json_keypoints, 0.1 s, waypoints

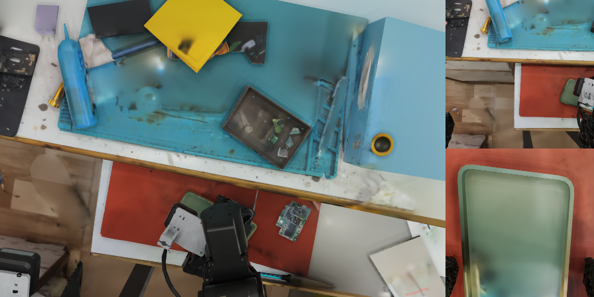R 278 8 16, 8 25 -96, 96 -27 1, 93. L 276 202 307, 48 2 -87, 3 -100 -1, 94. Camera 537 23 852, -15 -1 -99, 20 -98 -2
{"right": {"points": [268.4, -22.2, 132.2, 223.2, 23.1, 16.0, 332.1, -7.0, 16.8]}, "left": {"points": [217.5, 199.4, 412.5, 277.0, 145.1, 306.8, 274.1, 259.1, 308.1]}}

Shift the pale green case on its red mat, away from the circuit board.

{"right": {"points": [268.4, -22.0, 131.9, 228.4, 21.1, 15.7, 325.6, -7.4, 15.8]}, "left": {"points": [217.4, 199.4, 412.5, 277.0, 145.0, 307.0, 274.1, 259.0, 308.2]}}
